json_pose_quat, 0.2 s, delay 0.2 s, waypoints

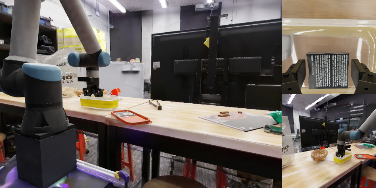R 400 136 28, 0 0 -100, -7 100 0, 52. Camera -383 -571 211, 89 44 -12, 44 -90 1
{"arm": {"position": [0.400, 0.136, 0.028], "rotation": [0.001, 0.033, -0.999, -0.002], "gripper": 0.052}}

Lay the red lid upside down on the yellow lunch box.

{"arm": {"position": [0.400, 0.135, 0.054], "rotation": [0.001, 0.033, -0.999, 0.000]}}
